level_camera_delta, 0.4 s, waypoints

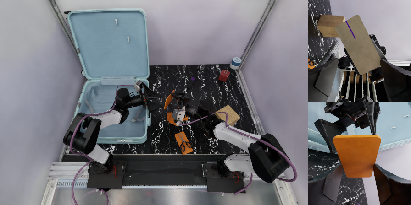R 60 719 486, -89 3 45, 20 -87 45, 61. L 1 720 484, 96 2 29, 1 -100 2, 87. Camera 958, -3 83 55, 100 4 0

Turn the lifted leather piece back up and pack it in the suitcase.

R501496504553501475459 L500497501501499500500
